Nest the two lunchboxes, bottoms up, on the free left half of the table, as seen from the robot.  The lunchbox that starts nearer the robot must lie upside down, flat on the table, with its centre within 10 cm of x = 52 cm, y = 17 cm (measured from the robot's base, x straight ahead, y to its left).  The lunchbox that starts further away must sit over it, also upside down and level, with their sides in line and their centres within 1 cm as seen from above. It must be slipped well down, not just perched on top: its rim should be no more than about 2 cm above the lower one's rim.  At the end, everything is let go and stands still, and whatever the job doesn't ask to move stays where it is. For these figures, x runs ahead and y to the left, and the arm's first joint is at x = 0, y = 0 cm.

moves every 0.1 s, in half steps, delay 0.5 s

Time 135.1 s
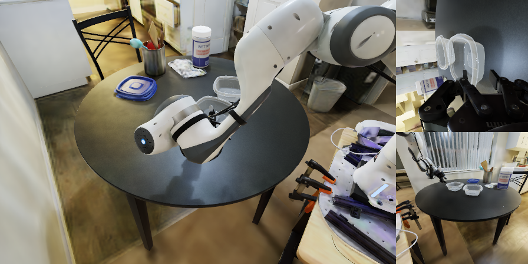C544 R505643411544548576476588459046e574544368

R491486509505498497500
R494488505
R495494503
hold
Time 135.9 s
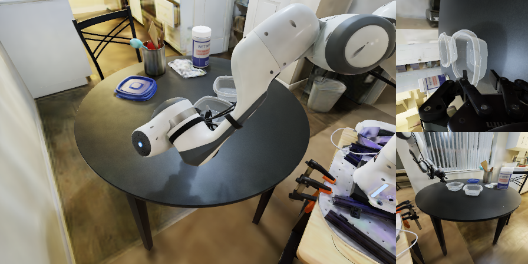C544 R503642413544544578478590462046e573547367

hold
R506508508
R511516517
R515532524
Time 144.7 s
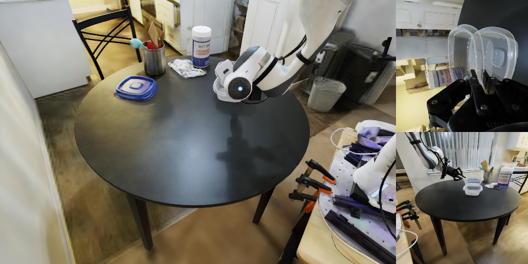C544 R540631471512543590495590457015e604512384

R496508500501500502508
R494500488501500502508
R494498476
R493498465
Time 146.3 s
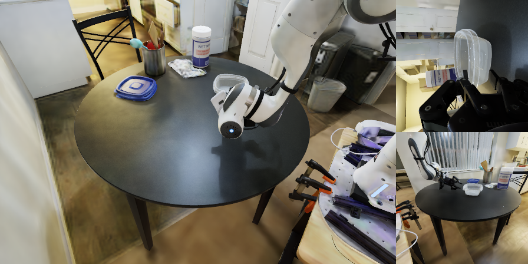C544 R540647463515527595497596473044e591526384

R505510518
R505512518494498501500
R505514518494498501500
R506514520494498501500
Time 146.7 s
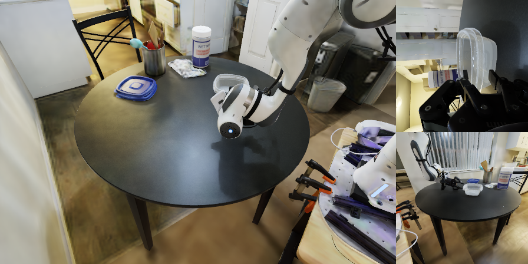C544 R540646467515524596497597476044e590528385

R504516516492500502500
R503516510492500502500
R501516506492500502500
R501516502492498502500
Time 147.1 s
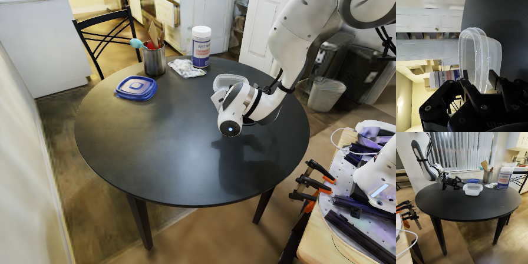C544 R541646470515523596497597477044e590528386

R501516502491498500500
R501514502491498500500
R504510503
R503506501
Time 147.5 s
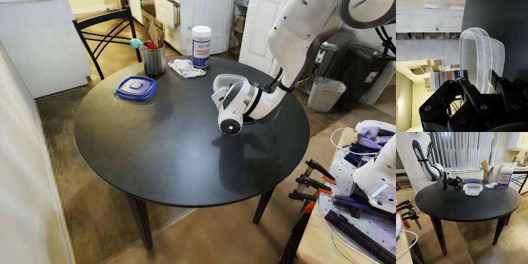C544 R541646472515523596496597478044e590528387

hold
R498498496
R497496495
R498496496
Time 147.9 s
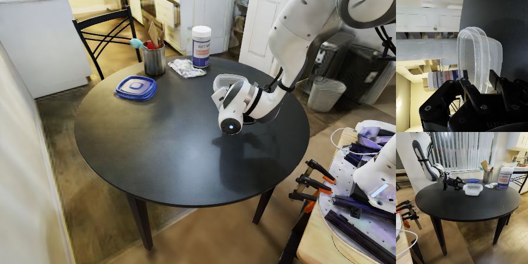C544 R541647472514525596496597475044e590528387

R501496497
R503496501
R503496501
R503496501
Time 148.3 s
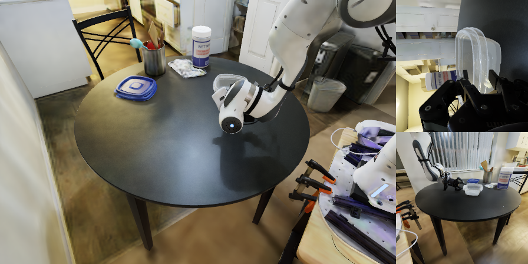C544 R541648473514526595496596474044e591528388

R502496499
R502496499
hold
hold
hold
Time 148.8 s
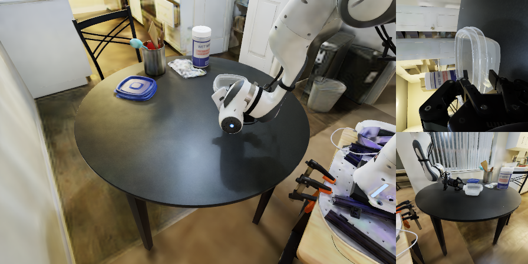C544 R541648472514527595497596474044e591528388

hold
hold
hold
hold
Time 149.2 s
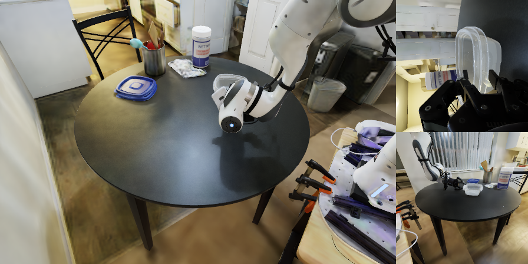C544 R541648472514527595496596474044e591528388

R502498499502502499460
R502498499503502501460
R502498499503502501460
R502498499503502501469
R502500499501502502478
R501500497501502502479
R501500497500502500479
hold
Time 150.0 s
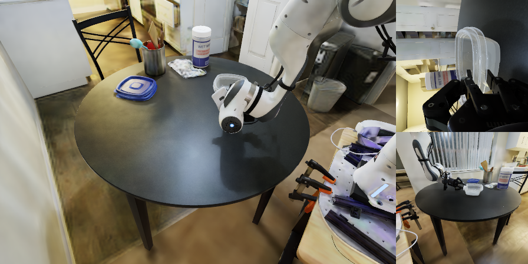C544 R541648472514526595497596474022e591528388

hold
hold
hold
R501478497
R498456496
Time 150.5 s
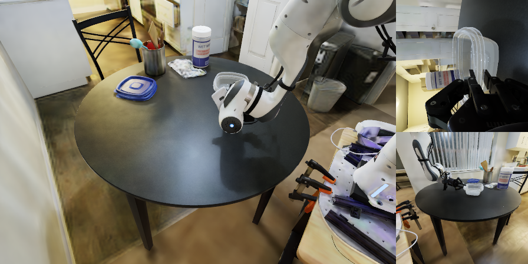C544 R541647472514526595497597474021e591528388

R493414477499494485490
R489378456496490466490
R487382432495488460490
R486398417495486460490
R488422412496486462490
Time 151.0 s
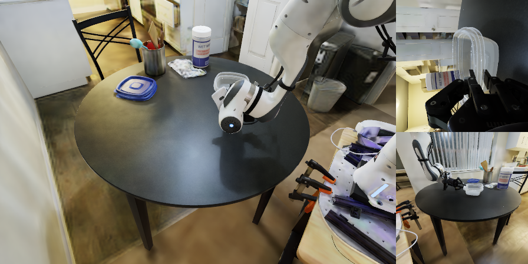C544 R541646472515526595496597474021e592526387

R496450432498490470490
R494468431498490470490
R490478429498490470490
R484482418496490466490
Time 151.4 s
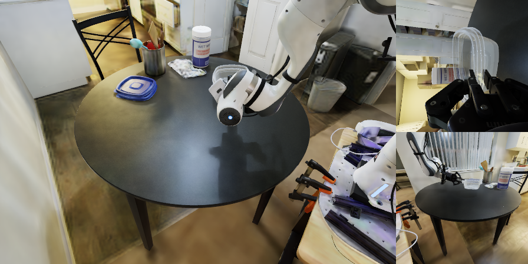C544 R538631465515526595512595473021e596519382

R485482431497492472490
R481484429497492472490
R480488427498492470490
R477490417497490468490
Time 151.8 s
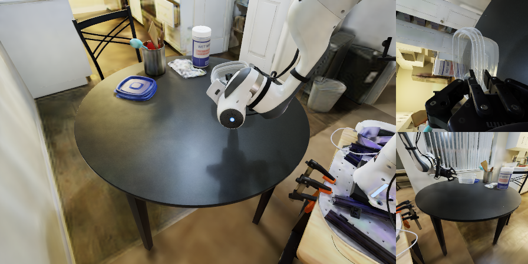C544 R536625454514525596527592472021e598513375

R480492431498492474490
R479494430500492473490
R478496428498492470490
R476500418497492468490
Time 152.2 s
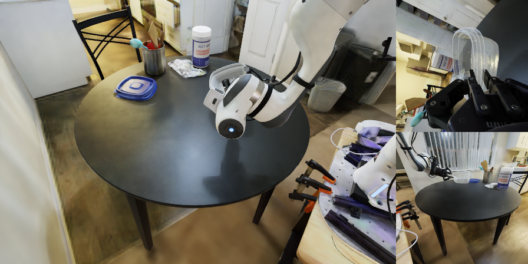C544 R534624442514524596541587472021e597513371

R477502433497494472490
R473504431497494472490
R468506429498494470490
R463506420497492468490
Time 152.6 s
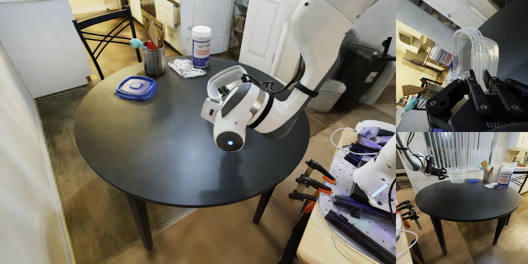C544 R531623431513523596553581474021e596513367

R463508433498494474490
R463508429498494474490
R462508427499496471490
R460510419497496468490
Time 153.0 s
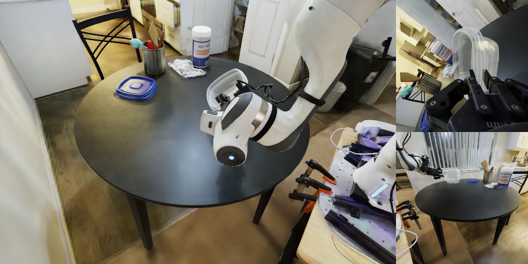C544 R530622419512522597565572475021e595513363

R462510432498496474490
R462510427497496472490
R464510431497496472490
R465510433497498472490
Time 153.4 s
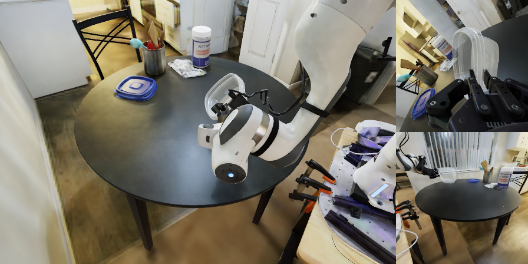C544 R527622406511521597577561478021e592515359

R466510439497498477490
R469512453497500481490
R471512461497500481490
R474512468497500481490
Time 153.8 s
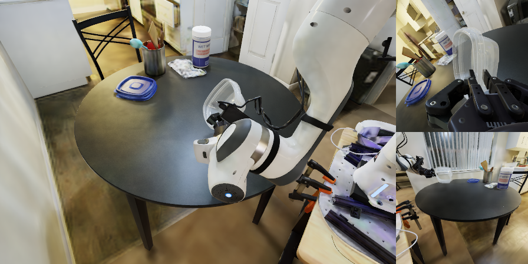C544 R524622394511520597585549481021e589517355

R475510474498500483490
R476510476499500485490
R477510478497500486490
R480510479497500486490
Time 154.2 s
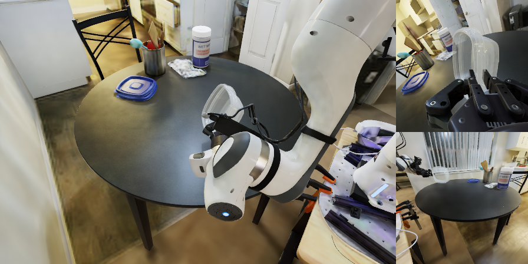C544 R522622386510519598590539483021e587520352

R480508479497500486490
R481508481498500488490
R482508487493492452490
R482508491489486413490
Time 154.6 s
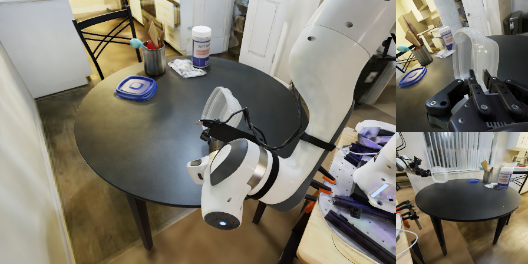C544 R521622383511519598593532484021e586521350

R484508495486480386490
R484510499484478373490
R485510501484478369490
R485512501483478367490
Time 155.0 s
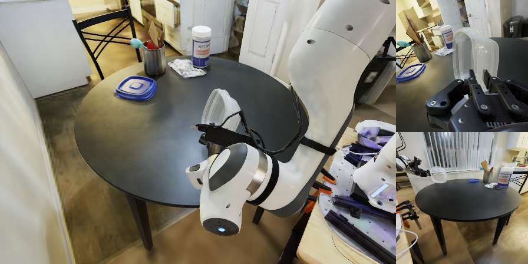C544 R520622380511518598597521486021e585522349

R484512504482478365490
R483512502481478363490
R484510504481476363490
R481510503481476363490
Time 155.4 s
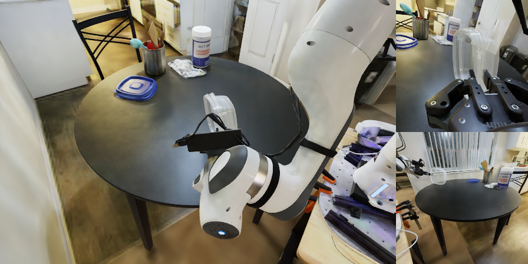C544 R520622379510518598592460498021e584523349

R481510503487484405490
R481510503492490446490
R481512503494496476490
R480512506496498488490
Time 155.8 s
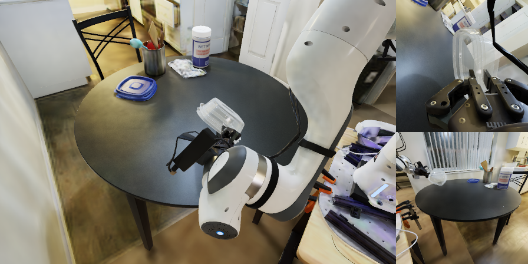C544 R520622379511518598543410512021e584523350

R480510506497498495490
R480510506
R482508505
R484506504
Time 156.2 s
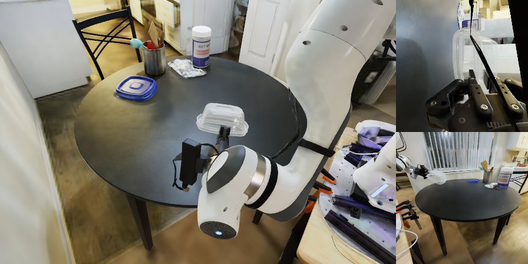C544 R520622378512518598506402518021e584524351

R488504502
R493502499
hold
hold
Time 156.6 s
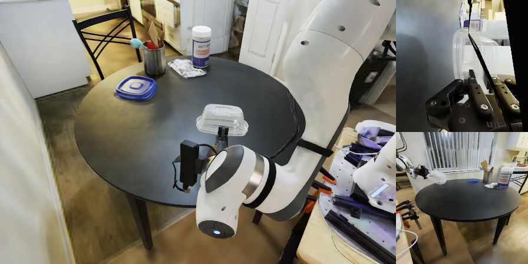C544 R520622379512519597502402519021e583524351

hold
hold
hold
R501522502
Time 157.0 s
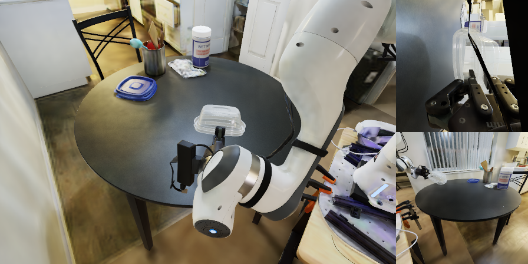C544 R518623379512519597502402519021e582526352

R501548502
R501572502
R500590500
R498588501
R496578500
R492556497
R490538498
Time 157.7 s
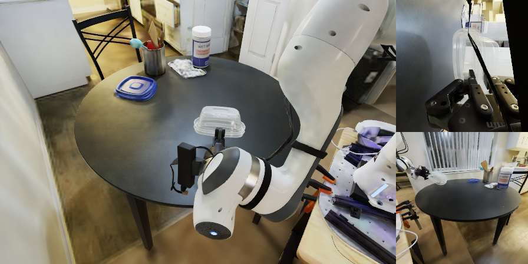C544 R518626379511519597501402519021e581527352

R489524497500500504517
R491516496500500504517
R495514498498500505534
R496516500498500505526
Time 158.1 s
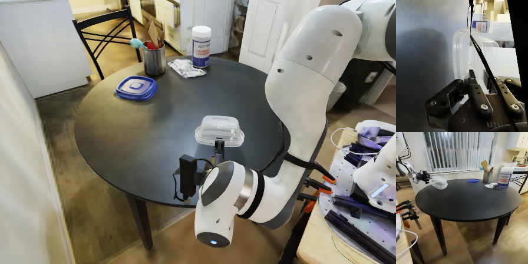C544 R519637379512519597500402519021e577534352

R498518505496500505534
R498520510494500505525
R499522516492500506532
R502522521489502506523
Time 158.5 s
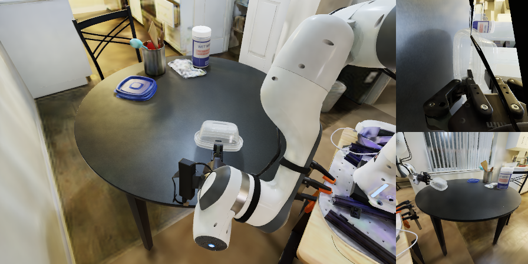C544 R518640379512519597500402519037e576537352

R502528521483502507514
R506534520477500507505
R507534514472500508500
R513528511468500508500
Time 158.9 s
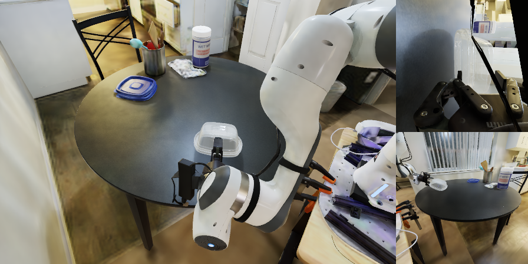C544 R518641379512521597500402521073e576537352

R512516498476500506500
R515506485484500504500
R514502461490500503500
R513502439494500501500
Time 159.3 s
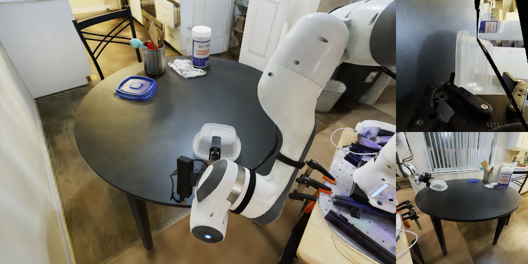C544 R517646382512527595502404527087e576537355

R513490430
R512478428
R511444438
R510416450498506501500
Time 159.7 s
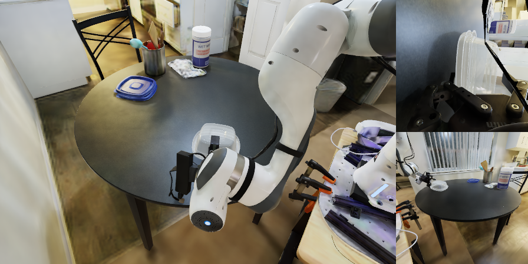C544 R516648382511537592504407536087e577534358

R511392465498506501500
R513378477497506499500
R516410487
R521446493
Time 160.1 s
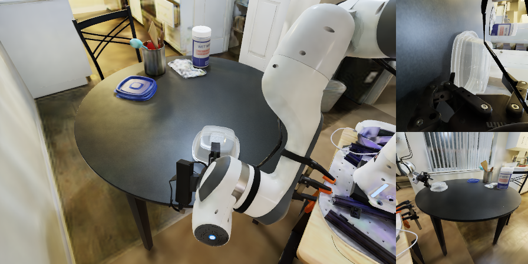C544 R515647373509538592503408538087e578533355

R527480500
R530498502
R530504500
R523498501
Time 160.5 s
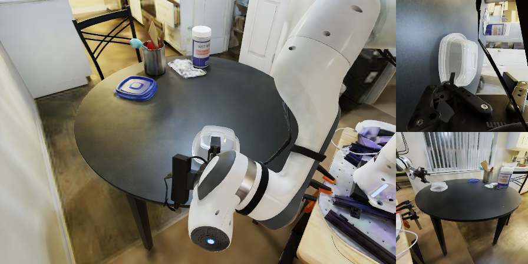C544 R513631368509538592505408538087e581527353

R513494502
R504492503
R501496502
hold
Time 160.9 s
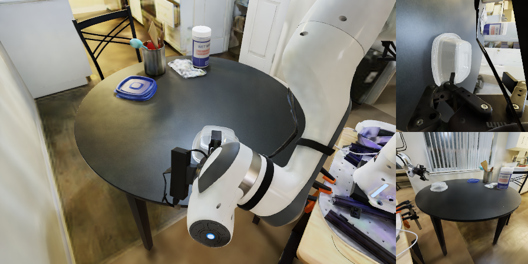C544 R515629367510539592504408538087e583524352

R496506497
R496508497
R496506497
R496506497
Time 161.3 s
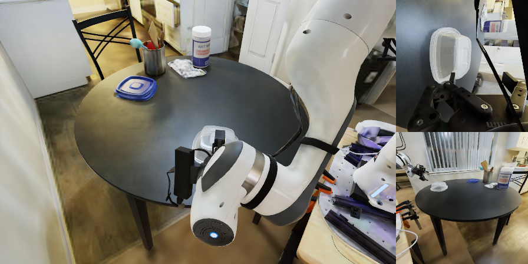C544 R517628368512538592504408538087e584523352

R496504497
hold
hold
hold
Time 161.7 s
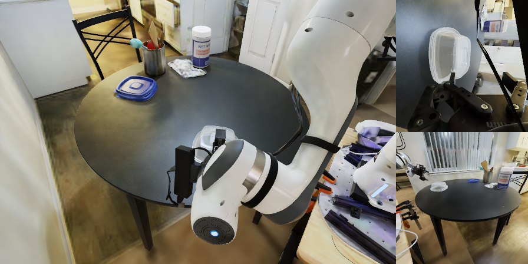C544 R517628368512539591504408539087e584523352

hold
hold
hold
hold
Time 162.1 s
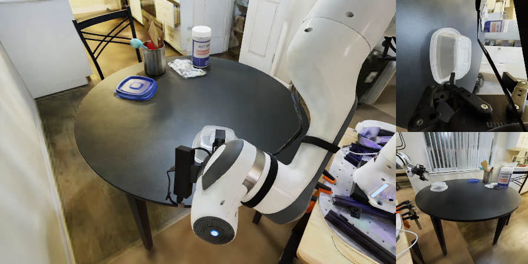C544 R517629368511539591504408539087e584523352

hold
hold
hold
hold
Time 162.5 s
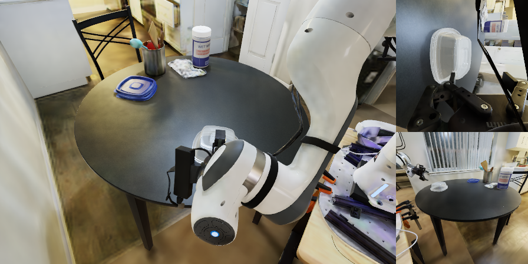C544 R517629367511539591504408539087e584523352

hold
hold
hold
hold
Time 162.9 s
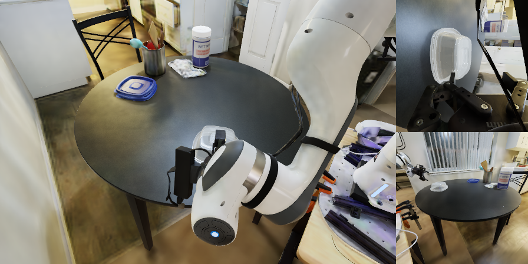C544 R517629368511539591504408539087e584523352

done
